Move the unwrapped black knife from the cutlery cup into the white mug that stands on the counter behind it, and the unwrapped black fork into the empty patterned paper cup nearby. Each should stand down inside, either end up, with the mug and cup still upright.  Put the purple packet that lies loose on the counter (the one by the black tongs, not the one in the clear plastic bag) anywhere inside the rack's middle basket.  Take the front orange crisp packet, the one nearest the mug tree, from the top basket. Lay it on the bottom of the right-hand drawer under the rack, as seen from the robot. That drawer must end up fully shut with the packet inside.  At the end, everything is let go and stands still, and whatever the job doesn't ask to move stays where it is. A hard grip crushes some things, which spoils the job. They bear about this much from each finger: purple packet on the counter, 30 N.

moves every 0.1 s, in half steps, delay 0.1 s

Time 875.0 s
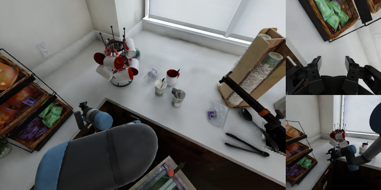C554 R409685351433556549477422558050

R560700472520454460500
R557684467519456464500
R553666465517460470500
R547646464514464475500
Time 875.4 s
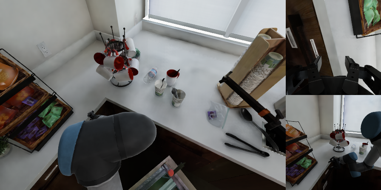C554 R416707348434563542455423544050

R541624464512468479500
R533600469509474485500
R524574476507480489500
R514550483503488494500
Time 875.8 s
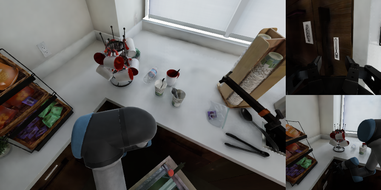C554 R421721344435566537443425534050

R507530489502492496500
R503518494
R502512496
R500510496
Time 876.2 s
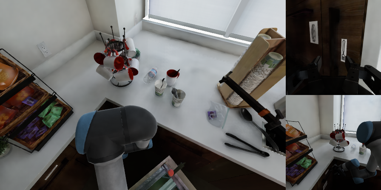C554 R422724343435567536441425531050

R500508496
R500506496
hold
hold
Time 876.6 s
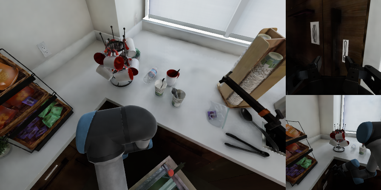C554 R422725343435567535441426531050

hold
hold
hold
R492506505500500500475
R485514509500500500475
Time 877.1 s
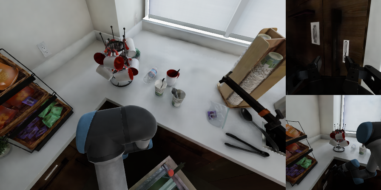C554 R422725342435567535441426532050

R477522514500500500475
R471528517
R468530519500500500485
R471524517
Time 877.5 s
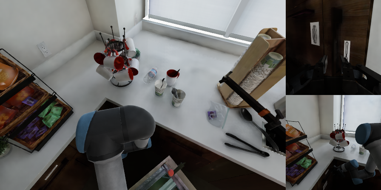C554 R420728344435567535441426532025

R471524517
R471524517
R470526519
R468528519
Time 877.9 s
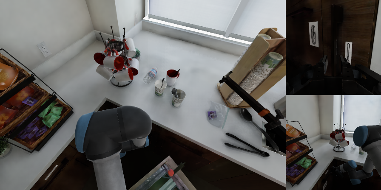C554 R416731345435567534441426532025

R466530521
R471524517
R479516514502500500475
R487510509502500500475
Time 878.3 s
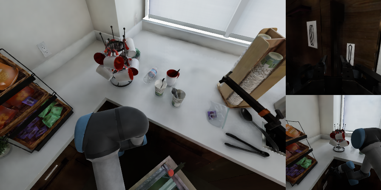C554 R413735347435567534441426532025

R493504507502500500475
R494500505
R496498504502500500484
R498496502502500500487
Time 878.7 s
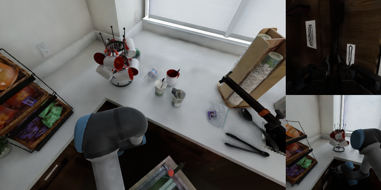C554 R412735348435567535441426532014

R498496502502500500487
R498496500502500500487
R498496502
R498496502
R498496502
R498496502
R510496495500500498490
R521496490497500494490
R531496483497500492490
R538496480495500490490
R542496478495500490490
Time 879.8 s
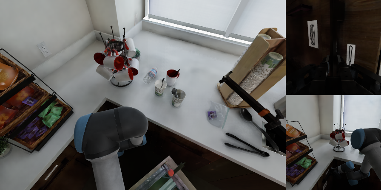C554 R414735347436569534439428533014

R544496476493500489490
R546496476493500489490
R546496476493500489490
R546496476495500488490
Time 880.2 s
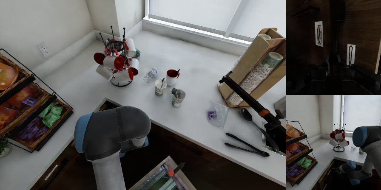C554 R419735344439573532436431534014

R546496476495500488490
R546498476495500488490
R548498475493500489490
R548498475493500489490
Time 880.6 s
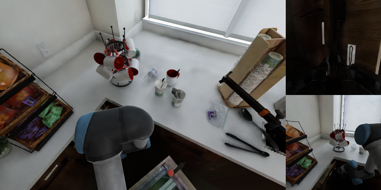C554 R425735341443576531433435536014

R548498475493500489490
R548498475493500487490
R548498475495500486490
R548498475495500486490
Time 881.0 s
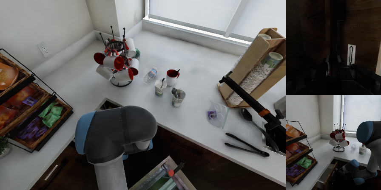C554 R430735338446579528430439538014

R548498475495500488490
R548498475495500488490
R548498475495500488490
R550498475495500488490
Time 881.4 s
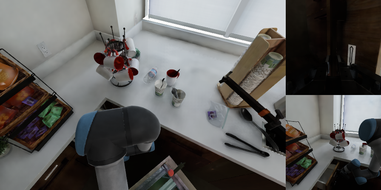C554 R435735335450582527427443539014

R550498475495500488490
R550498475495500488490
R548498475495500488490
R548498475495500492490
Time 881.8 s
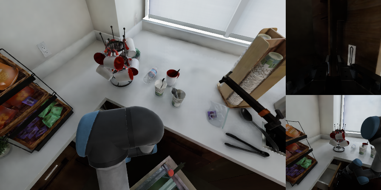C554 R441735332454585525425447540014

R548498475497500494490
R548498475
R548498475
R548498475
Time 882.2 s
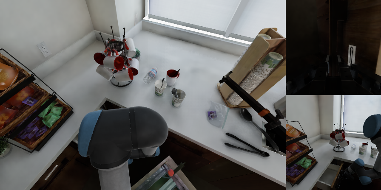C554 R446735330455586524424449541014

R548498475
R548498475
R548498475
R546498476
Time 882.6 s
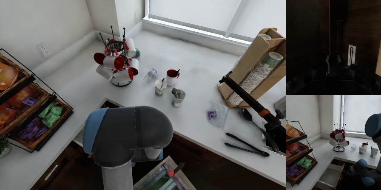C554 R451735327455586524424450541014

R546498476
R546498476
R548498475
R548498475
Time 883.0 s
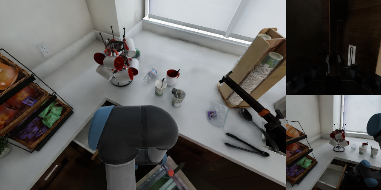C554 R456735324455586524424450541014

R548498475
R546498478
R544498478
R537498483
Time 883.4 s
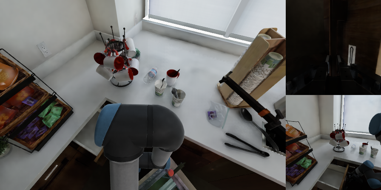C554 R462735321455586524424450541014

R527498487500500498514
R517498492500500498510
R512498495500500498510
R508498497500500500510
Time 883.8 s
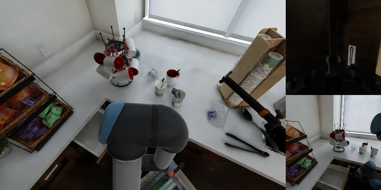C554 R464735320456587523424450541016

R506498499500500500507
R502496500
R500496502
hold
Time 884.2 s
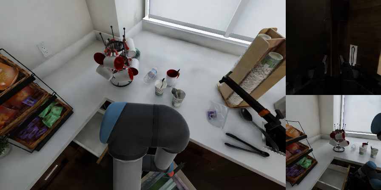C554 R465735319456587523424450541024

hold
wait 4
R504490498
R510480495
R515470493
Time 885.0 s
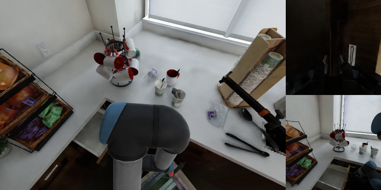C554 R465734319456586523424450541023

R523466488
R527466485
R531466483
R530468481
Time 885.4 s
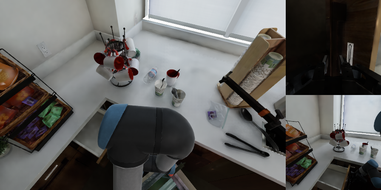C554 R468730318456586524424450541023

R525476486
R517484488
R509492493
R506496495
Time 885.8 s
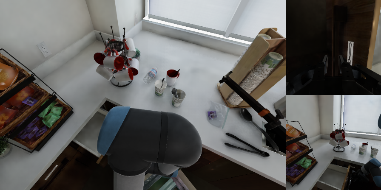C554 R470727317456586524424450541023

R504498498
hold
hold
hold
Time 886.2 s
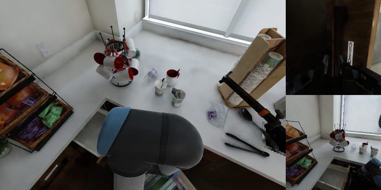C554 R471727317456586523424450541023

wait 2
R500502498498502496500
R500502498491508487500
R500500496483516473500
R502490498480526458500
R504472498479536446500
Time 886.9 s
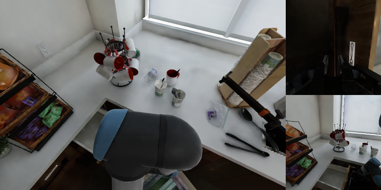C554 R471727316463590521422457546023

R504448502486544435500
R504422504494550432500
R501402506504550433500
R499396506511544443500
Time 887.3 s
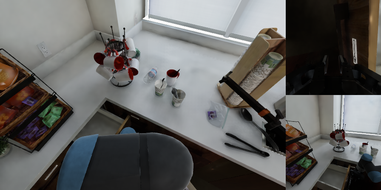C554 R472721315492598518424482563023

R497408506514534457500
R497432506511522471500
R496456504508512483500
R496476504505506491500
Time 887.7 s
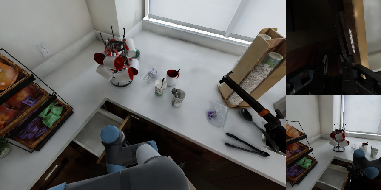C554 R472711316512597523431492572023

R496488504
R496494504
R496496504
R498498504
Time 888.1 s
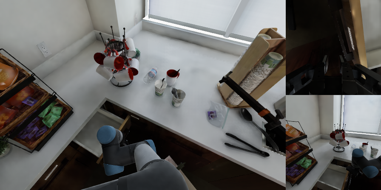C554 R471710316514596523431492572023

hold
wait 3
R487492511504500502500
R448466543515502507500
R385424585531504513500
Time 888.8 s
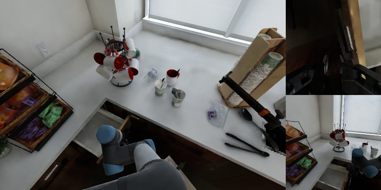C554 R470709317513596525432491572023

R306372620547506526500
R325386605542506522500
R259340611551506535500
R312376576539504529500
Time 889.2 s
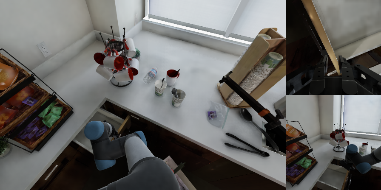C554 R451696330506591541435472571023

R245326570546506542500
R301364545535504535500
R234308529541504550500
R292350513530502541500
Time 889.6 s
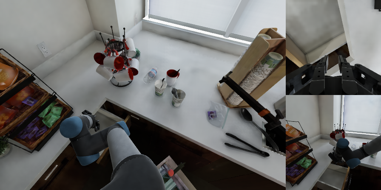C554 R424677339493582557442451565023

R236300488535500557500
R296344483526500544500
R257304452527498558500
R315352457520498544500
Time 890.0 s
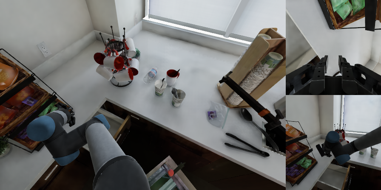C554 R396655338477571567455431557023

R295326433519496552500
R350370444514498539500
R349364432512496541500
R376386437509496535500
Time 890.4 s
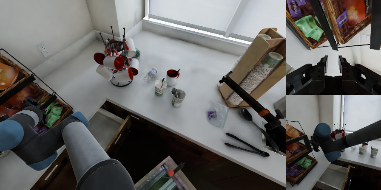C554 R374636331464559572469420550023

R409418452504498526500
R441450467503498516500
R468476483501500508500
R485492491
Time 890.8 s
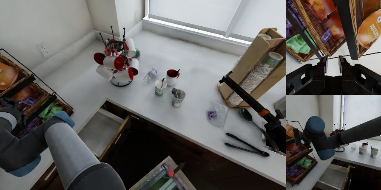C554 R364625326457553573477415548023

R492502497
R496506498
R498508500
R500506500
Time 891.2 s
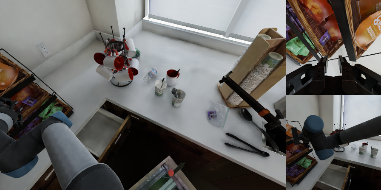C554 R363625325457553573477415548023

R500504500
hold
hold
hold
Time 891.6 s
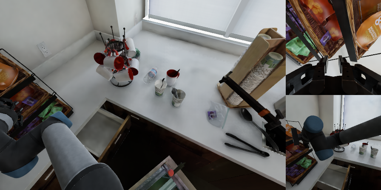C554 R362626325457553573477416548023

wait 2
R493492507501502506500
R468476519503508516500
R433452536507516533500
R394426552509526555500
R361406561511536577500
R341394559513540597500
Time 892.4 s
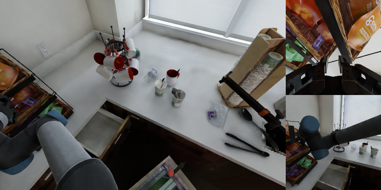C554 R354619330455545578494412547023

R334394550510542612500
R340404533509540622500
R357420513505534624500
R381440497503528618500
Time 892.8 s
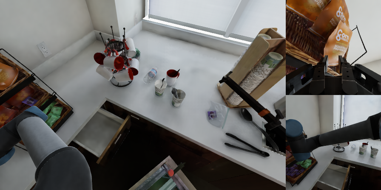C554 R334607336455520587542418540023

R408460486501522602500
R436476484501514578500
R461488488501508552500
R479494492501504530500
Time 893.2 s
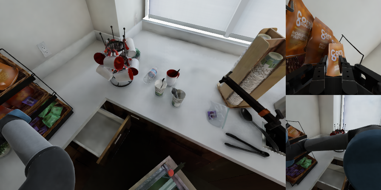C554 R323602335459501591574441534023

R489498495499502516500
R496500496501502508500
hold
hold
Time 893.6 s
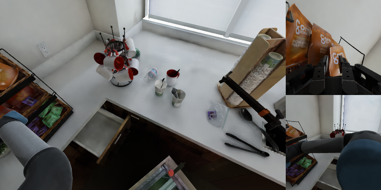C554 R322602334460499591578446533023

hold
hold
hold
hold
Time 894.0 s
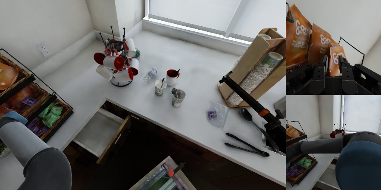C554 R322602334460498592578447533023

hold
R495500513500500500513
R490498523500500500513
R487498533500500500513
R484498542500500498513
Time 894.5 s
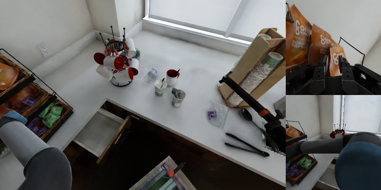C554 R321602335460498592578447533031

R486500541500500498505
R484500544
R484500544
R484500544
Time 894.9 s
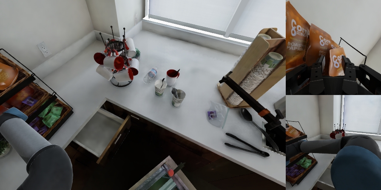C554 R319601340460498592578447533036

R484500544
R486500541
R487502537
R491502531
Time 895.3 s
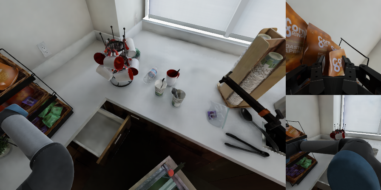C554 R317601345460498592578447533036

R496498526
R502496524
R508494521
R510492521
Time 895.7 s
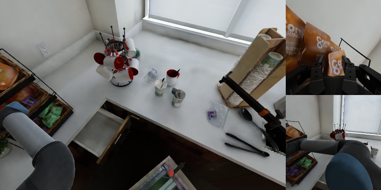C554 R317601347460498592578447533036

R510492517
R510490517
R507488515
R507488515
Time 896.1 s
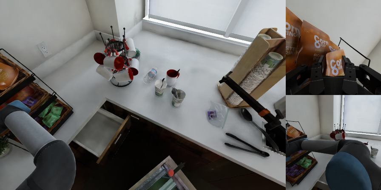C554 R317601349460498592578446533036

R507486515
R505486514
R505486514
R505488512
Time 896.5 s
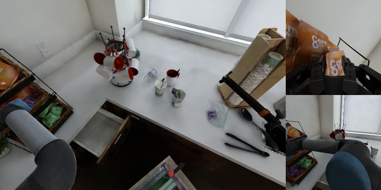C554 R318600350460498592578446533036

R505490512
R503492512
R503494512
R503494512
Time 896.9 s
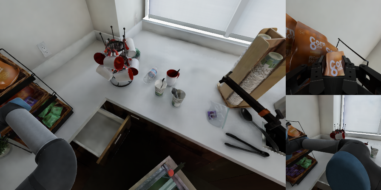C554 R318599351460498592578447533036

R503496512
R503496514
R503498514
R503498514
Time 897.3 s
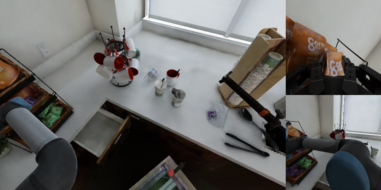C554 R318598352460498592578447533036

R503498512
R503498510
R503500510
R503500508
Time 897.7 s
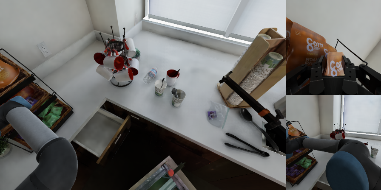C554 R318598353460498592578447533036

R503500506
R501500506
hold
hold
